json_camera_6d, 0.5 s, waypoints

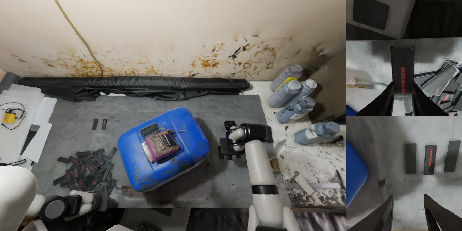R 244 159 701, 0 43 90, 100 0 0, 38. L -305 366 678, 1 38 92, -100 -1 2, 21. Base. Camera 822, 0 -43 -90
{"right": {"position": [0.244, 0.159, 0.701], "rotation": [0.001, -0.904, 0.427, 1.000, 0.001, 0.001], "gripper": 0.038}, "left": {"position": [-0.305, 0.366, 0.678], "rotation": [-0.015, 0.924, -0.382, -1.000, -0.009, 0.018], "gripper": 0.021}, "base": [0.000, 0.000, 0.000]}

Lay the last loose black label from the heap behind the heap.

{"right": {"position": [0.244, 0.159, 0.701], "rotation": [0.001, -0.904, 0.427, 1.000, 0.001, 0.001], "gripper": 0.038}, "left": {"position": [-0.308, 0.364, 0.680], "rotation": [-0.018, 0.926, -0.378, -1.000, -0.015, 0.010], "gripper": 0.012}, "base": [0.000, 0.000, 0.000]}
